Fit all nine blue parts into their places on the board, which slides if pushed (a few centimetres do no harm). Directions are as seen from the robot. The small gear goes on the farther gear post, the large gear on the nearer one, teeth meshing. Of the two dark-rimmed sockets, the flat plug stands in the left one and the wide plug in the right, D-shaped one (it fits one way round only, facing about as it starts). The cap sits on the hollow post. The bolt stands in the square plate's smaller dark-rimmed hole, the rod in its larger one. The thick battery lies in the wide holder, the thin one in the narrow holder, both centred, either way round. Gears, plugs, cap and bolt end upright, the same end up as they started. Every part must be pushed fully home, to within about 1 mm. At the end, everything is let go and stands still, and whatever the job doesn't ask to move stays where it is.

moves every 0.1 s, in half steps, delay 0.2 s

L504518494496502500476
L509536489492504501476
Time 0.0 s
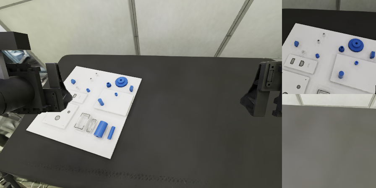C555 R566574293503565576600500496073 L440573301501564577600502497068

L514564481484508503488
L518592471474512504509
L517588471472514504500
L517594471467516505500
L519602467461520507500
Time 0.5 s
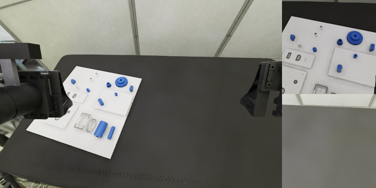C555 R566574293503565576600500496073 L442581299503569572600503494049

L519596465463518505500
L520602460457520506500
L520604456455520506500
L518590459461518505500
L516594453461518505500
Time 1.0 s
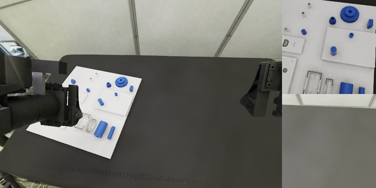C555 R566574293503565576600500496073 L445594297506580560599504484049

L514588453463516505500
L514586457465516505500
L514580459468514503500
L510570459472512502500
L509558463478510502500
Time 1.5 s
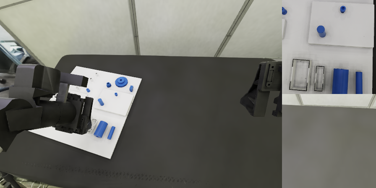C555 R566574293503565576600500496073 L448606293509589545597503475049

L509552467480508502500
L509548471482508502500
L506546474484506501500
L504544474486506501500
L506542476486506501500
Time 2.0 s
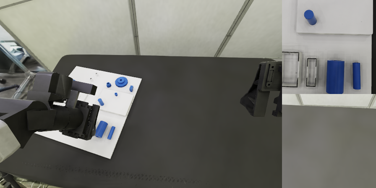C555 R566574293503565576600500496073 L449612290509592539596502472049

L506540478488506501500
L506536480488506501500
L504530480490504501500
L502526482490504501500
L502526482490504499500
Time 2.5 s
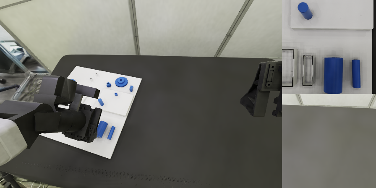C555 R566574293503565576600500496073 L450615289509593537596502471049

L502526482490504499500
L502526482490504501500
L500522482490502501500
L501512488
L501504494
L500500496
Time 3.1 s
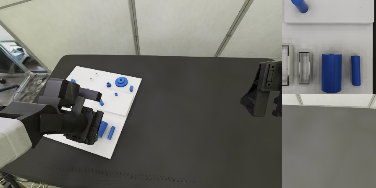C555 R566574293503565576600500496073 L450618288509594533595501470049

L500500496
hold
hold
hold
hold
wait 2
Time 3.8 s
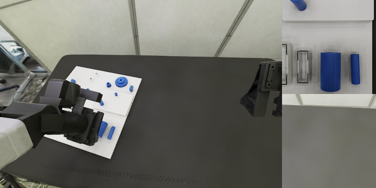C555 R566574293503565576600500496073 L450618287510594532595501469049

hold
L508502523
L515506541
L514502543
L514502549508498499500
L512502547510498499500
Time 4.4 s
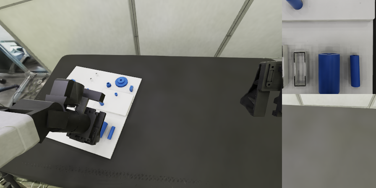C555 R566574293503565576600500496073 L451621289509596528595500468049

L512506551510496499500
L512506551510496499500
L508500547512496497500
L507498541512496497500
L505498537512496497500
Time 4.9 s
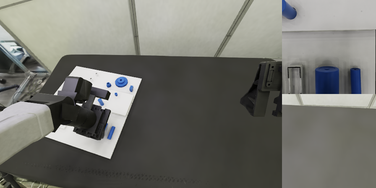C555 R566574293503565576600500496073 L453625293510596527595500467049

L505502533512496499500
L505506531510496499500
L504506528510496499500
L502504522508496499500
L500500518506496499500
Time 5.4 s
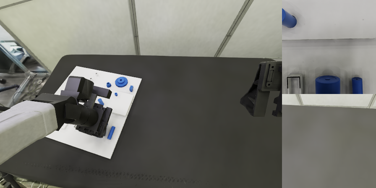C555 R566574293503565576600500496073 L453626295510595529595500467049

L501498516506496499500
L501498514506496499500
L501498514506496499500
L499498512
L499500508
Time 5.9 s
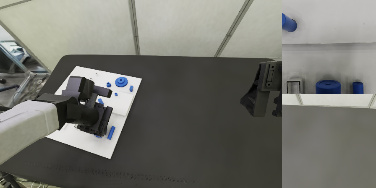C555 R566574293503565576600500496073 L454626297510594531595500468049

hold
hold
hold
L498502498
hold
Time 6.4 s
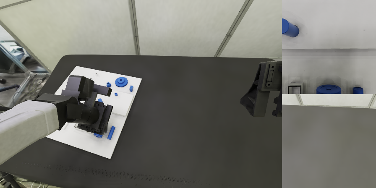C555 R566574293503565576600500496073 L454626298511594533595500469049

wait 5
L498500496498500502460
L500500498498500502460
L498500498498500500464
L498500498498500500472
L500500498498500500472
L500500496498500500472
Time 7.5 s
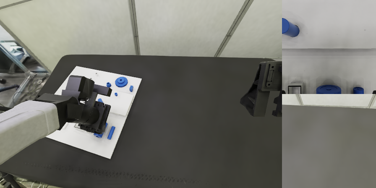C555 R566574293503565576600500496073 L454626298510594533595500469029

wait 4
L500480498
L500460498
L479448508498500502490
L462440527500500502490
L438444541500500502490
L432458540496500502490
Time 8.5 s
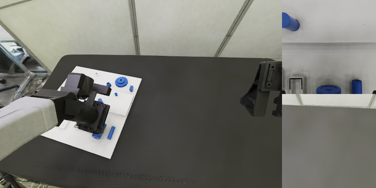C555 R566574293503565576600500496073 L452622297509595529595500470029

L439474529492504501490
L461484515492506501490
L471488512496508500490
L475490516500508498490
L474490522504506498490
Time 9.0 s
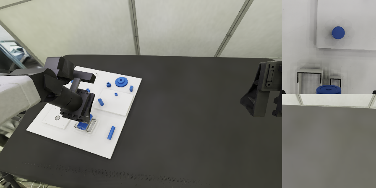C555 R566574293503565576600500496073 L440617303506597524596501472029

L476490526506506499490
L482488527508506499490
L490488525508506499490
L492492523508504499490
L490496523508504499490
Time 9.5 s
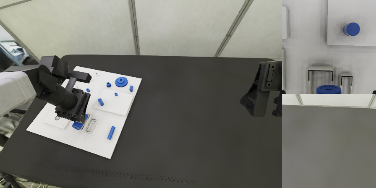C555 R566574293503565576600500496073 L436618304506598521596500471029

L488500523508504497490
L488500525510502497490
L492496525510502497490
L498492526512504499490
L500492526512504499490
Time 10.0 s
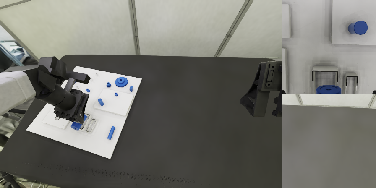C555 R566574293503565576600500496073 L434619304506598520596499472029

L500490526512504499490
L500490526512504499490
L500492524510504499490
L500492518508502499490
L499492514506500499490
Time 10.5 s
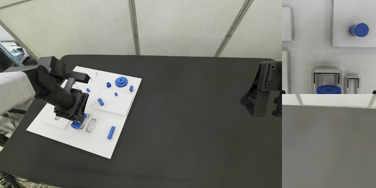C555 R566574293503565576600500496073 L434619305507597522595500470029

L499496506
hold
hold
hold
hold
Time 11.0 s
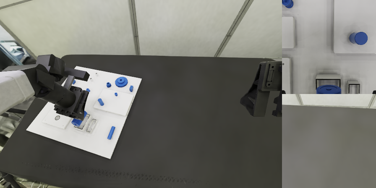C555 R566574293503565576600500496073 L434618307508597525595500470029

hold
L498504498
L498510500498500500490
L498510500
L500514500
L500520498494502499490
L500522498494502499490
L500522498494500499490
L500516498
L500510500
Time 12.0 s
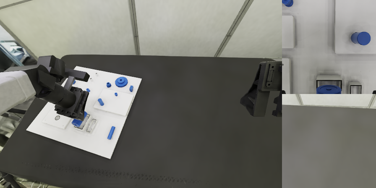C555 R566574293503565576600500496073 L434620307508597523595499470029

L500508500
L500510500
L500510498
L500508498
L500506498
L500504498
hold
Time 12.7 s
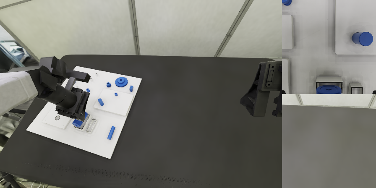C555 R566574293503565576600500496073 L434621307508597523595499470029

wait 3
L502502502
L503502506502502500490
L503502510
L505500512504500500490
L505500510
L505500510
L505502508
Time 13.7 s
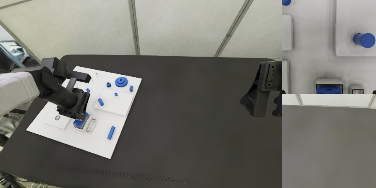C555 R566574293503565576600500496073 L434622308508597523595499470029

L505506508
L503508508
L503512508506500501490
L503516506508500499490
L503518506510500499490
L503514506512500499490
L503506506512500497490
L502506504512500497490
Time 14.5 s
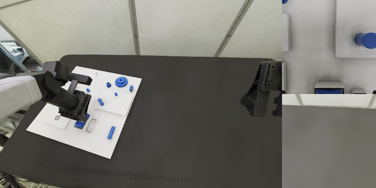C555 R566574293503565576600500496073 L434625308508597524595499470029

L502506502510502497490
L502506502508502499490
L502506502
L502506502
L502506502
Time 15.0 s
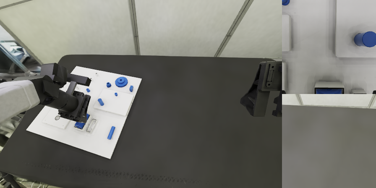C555 R566574293503565576600500496073 L434625307509596528595500470029

L502506502
L502506502
L502506502
L502506502
L502506502
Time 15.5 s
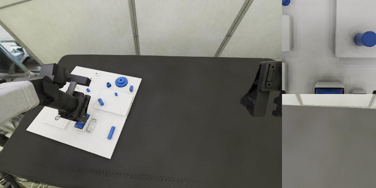C555 R566574293503565576600500496073 L434625307509595529595500470029

L502506502
L502506502
L502506502
L502506502
L500496500500500500514
L498484496500500500512
L498484496500500500513
L494486499
L492486499
L492486501
L492486499
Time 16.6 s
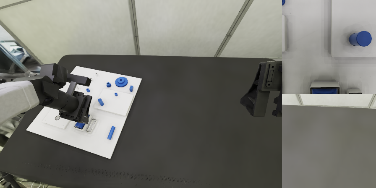C555 R566574293503565576600500496073 L435625307511595528595498470042

L492482501
L494476501
L494464501
L496454502
L498448500
L500446498
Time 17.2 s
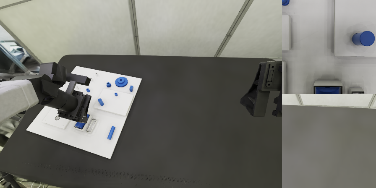C555 R566574293503565576600500496073 L434623308509596528595499470042

L522452476500500502486
L546460456500500502486
L542470455
L557486445494498499505
L559500441492494499500
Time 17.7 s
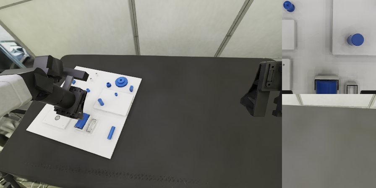C555 R566574293503565576600500496073 L438616305509595530595501469029

L566506431490492499500
L570504430494492499500
L565500441496492500500
L554498450498492500500
L541500461500490500500
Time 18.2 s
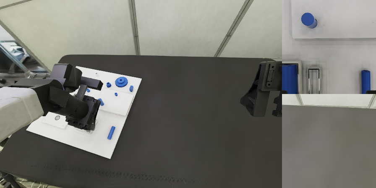C555 R566574293503565576600500496073 L451617294509596525595499469027

L529500470500490500500
L524498476500492500500
L522496480502494500500
L522498480
L520498480
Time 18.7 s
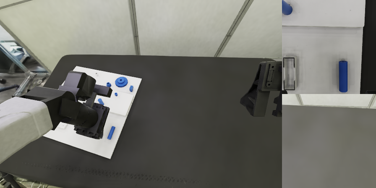C555 R566574293503565576600500496073 L457618289508597524596499471027

L518498481
L517496483
L518496481
L515496485
L509496489
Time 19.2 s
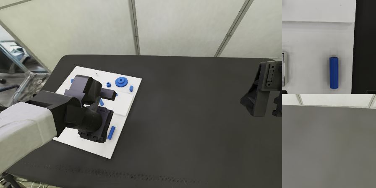C555 R566574293503565576600500496073 L460618286507597524596500472027

L505496490
L505496492
L505496492
L505496492
L503496494
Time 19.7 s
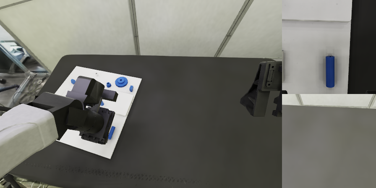C555 R566574293503565576600500496073 L461618285507597525596500473027

L502498496
hold
hold
hold
hold
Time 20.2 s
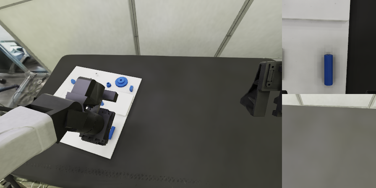C555 R566574293503565576600500496073 L461618285507596525596500473027

hold
L506506525
L510510545
L512510547
L512520549
L511526541
L509530539
L509528539
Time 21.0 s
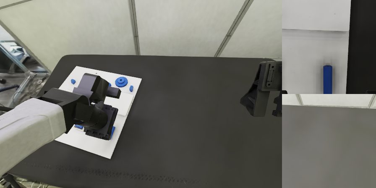C555 R566574293503565576600500496073 L463621290507597525596500473027

L507520535
L507516533
L506516527
L506518523
L504522520
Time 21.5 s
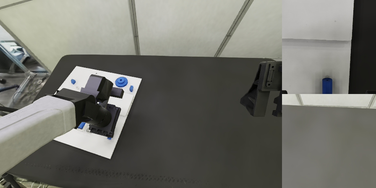C555 R566574293503565576600500496073 L464625293507597525596500473027

L503526516
L501524512
L499518508
L498516504
L498516502
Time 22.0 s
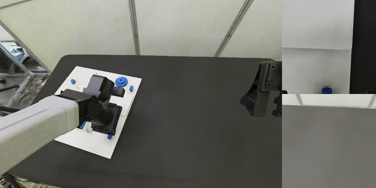C555 R566574293503565576600500496073 L465627295508596527596500473027

L498516500
L498516500494500501500
L498514500
L498506502
L500498504
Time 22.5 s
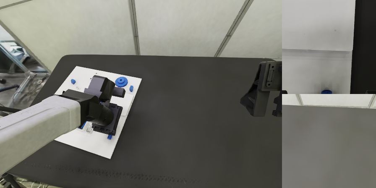C555 R566574293503565576600500496073 L465629295507597525596500473027

L499494506
L499492506
L500494504
L500496502
hold
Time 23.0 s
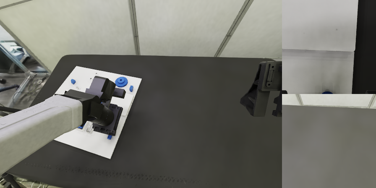C555 R566574293503565576600500496073 L465629295507597525596500473027

hold
hold
hold
hold
L500498500500500500473
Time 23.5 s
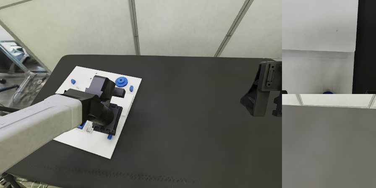C555 R566574293503565576600500496073 L464629295507597525596500473027

L500500500500500500473
L500500500500500500486
L500500500500500500489
L500500500500500500489
L500500500500500500489
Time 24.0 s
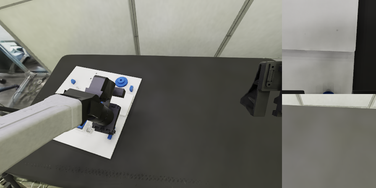C555 R566574293503565576600500496073 L464629295507597524596500473012

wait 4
L500480500
L500460500
L477456508496502502490
L455460514490506503490
L430466516486506505490
L429480512484508505490
L438494499482508504490
